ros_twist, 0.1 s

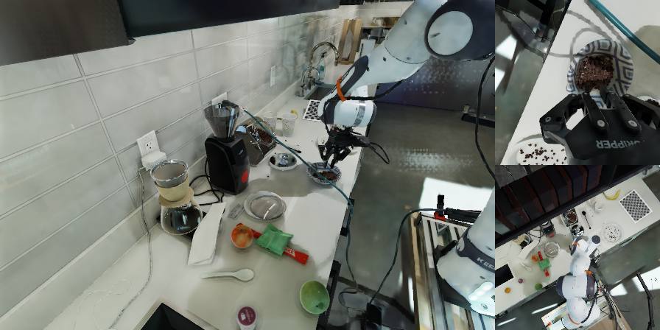R 431 -339 57, 11 8 -99, 88 46 14, 28. Camera 348 574 640, 39 -74 -55, -90 -44 -3

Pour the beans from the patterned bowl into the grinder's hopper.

twist: {linear: {x: -0.060, y: -0.037, z: 0.006}, angular: {x: 0.33, y: -0.53, z: 0.12}}
gripper: {position: 0.028}
